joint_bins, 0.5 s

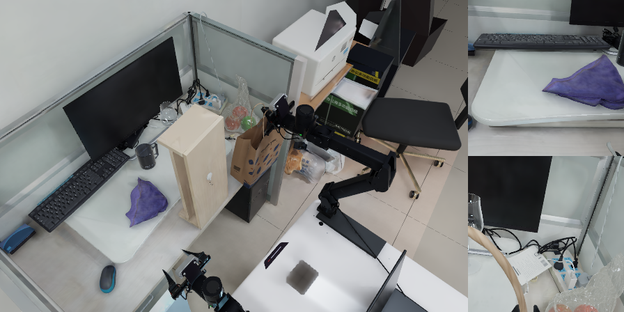R joints 8 55 56 -4 7 -10, 362 -282 393, 100 3 -9, 4 -99 16, 3. L joints 1 0 2 -4 -1 -2, 244 309 196, 100 3 -6, 4 -100 3, 88. Camera -175 509 1330, 40 -46 -79, -75 -67 1

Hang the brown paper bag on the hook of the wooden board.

198 106 114 109 188 142 0 128 128 128 128 128 128 255
